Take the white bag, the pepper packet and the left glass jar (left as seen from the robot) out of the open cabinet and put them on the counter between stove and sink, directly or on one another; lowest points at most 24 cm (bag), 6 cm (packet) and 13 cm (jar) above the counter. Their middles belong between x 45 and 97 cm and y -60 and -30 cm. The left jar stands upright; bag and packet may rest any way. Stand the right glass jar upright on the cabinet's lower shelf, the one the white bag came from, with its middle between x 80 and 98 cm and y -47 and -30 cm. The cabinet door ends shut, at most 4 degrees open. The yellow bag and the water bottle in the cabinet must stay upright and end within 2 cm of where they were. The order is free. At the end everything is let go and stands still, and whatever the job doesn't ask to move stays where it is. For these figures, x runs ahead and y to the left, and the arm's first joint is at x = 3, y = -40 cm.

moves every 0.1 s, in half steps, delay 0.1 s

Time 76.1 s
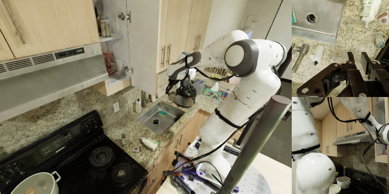C533 R540639494472593522454507412013e597537378

R484300536503468523493
R473300520502466527490
R463300506502464529500
R450304482501464535494
R441308465500462536500
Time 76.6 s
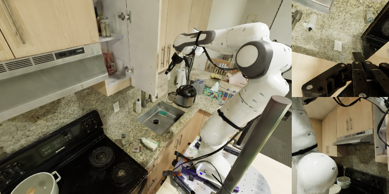C533 R535605500453586519470504405002e604538374

R436326444500462538500
R434342431500464538500
R444376431499470530500
R455404436500476524500
R464440442500484516500
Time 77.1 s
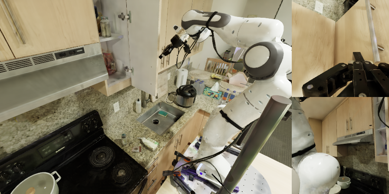C533 R520572490429570507491501400000e610539374

R470464445498488510500
R470484443497494504500
R469494439
R462502431496504499500
R456504428496512499500
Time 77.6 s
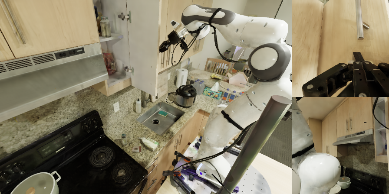C533 R512567483426567504496501400000e612540373

R451506426498520500500
R447508423498524500500
R443510424498526498500
R440512428498526498500
R439514438499528496500
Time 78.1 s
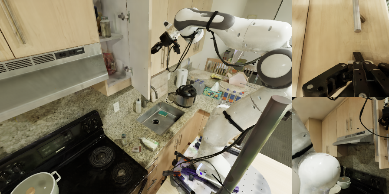C533 R496566470425565510486500401000e613541366

R435514447499528496500
R437514462501528494500
R440514472501528494500
R441514487501528492500
R441516499501528492500
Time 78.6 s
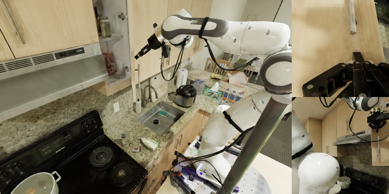C533 R480566460426565519473498404000e609540363

R440514509501526492500
R439512515503526492500
R440506521503524492500
R443502526503522494500
R445500528503520494500
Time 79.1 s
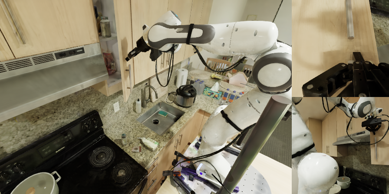C533 R467568458430566527462498407000e601538363

R444500532503520494500
R444498534503522494500
R444498536503522496500
R448498536503520496500
R452498537503518496500
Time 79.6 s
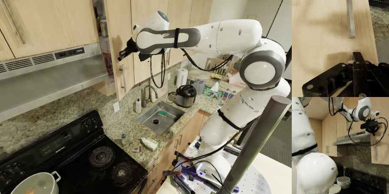C533 R456568461433566534454498411000e592537367

R455496540503518496500
R457496540503518496500
R457494540503518496500
R457496540503518496500
R459494540502516498500
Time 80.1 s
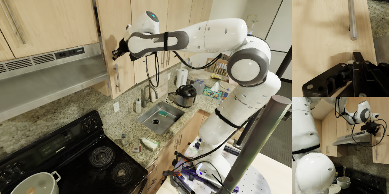C533 R448569465437567539447499415000e584536371

R461494541502516498500
R474494534502512498500
R486494526502510498500
R495494519502508498500
R502494516505506497500
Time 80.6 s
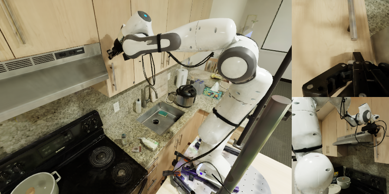C533 R443569468438567541443498418000e579536375

R504494513505506497500
R506496513505506497500
R505498509
R503500507
hold
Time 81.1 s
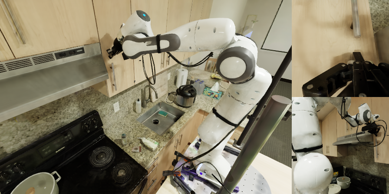C533 R443568470440567544441500419000e578536375

hold
hold
hold
hold
R514500488498500500514
R527500480498500500506
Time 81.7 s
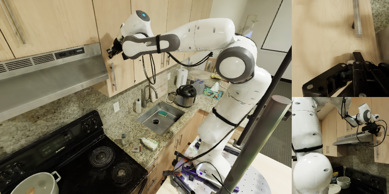C533 R443568470440567544441500419002e579536375

R554504462496500497517
R579506446495500495508
R601520437488502486525
R616532431481502479515
R618546433472502469528
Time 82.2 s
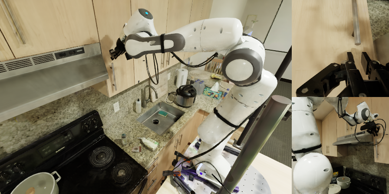C533 R452569465446572543439501421028e583536370

R615554437467502465520
R608558440463502462527
R602558443461502462517
R591552447461502464527
R585546450463502464520
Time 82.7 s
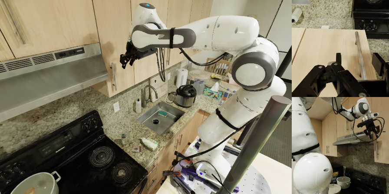C533 R473580456471592527435502424065e587537365

R571538458466502468519
R558534466470502473509
R540526478477500480512
R527520484482500487500
R514512490489500492500
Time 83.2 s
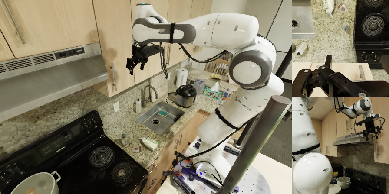C533 R485587450489599512434502425088e586536367

R505504493492498497500
R501500494
R501498496
R501498496
R501500496
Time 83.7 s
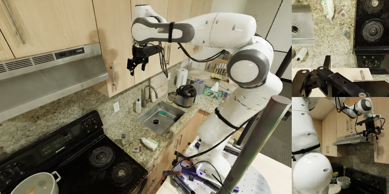C533 R486587449490599510434501425088e585536368

R499500496
R499500496
R497500495
R495500493
R495500493
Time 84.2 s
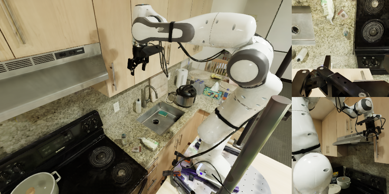C533 R487587449491599510434501425088e586536368

R497500493
R497500495
hold
hold
hold
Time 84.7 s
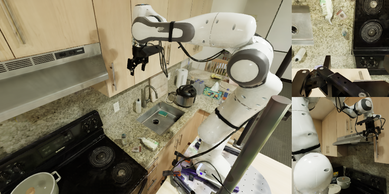C533 R486587449490599509435500424088e586536368

hold
hold
hold
hold
hold
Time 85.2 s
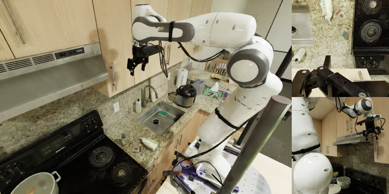C533 R486587449490599509435500424088e586536369

hold
hold
hold
hold
hold
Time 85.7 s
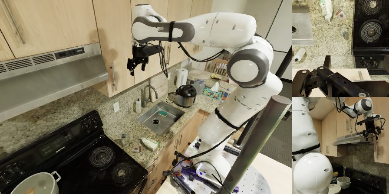C533 R486587449490599509435500424088e586536369

hold
hold
hold
hold
hold
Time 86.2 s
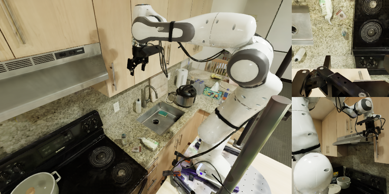C533 R486587449490599509435500424088e586536369

done
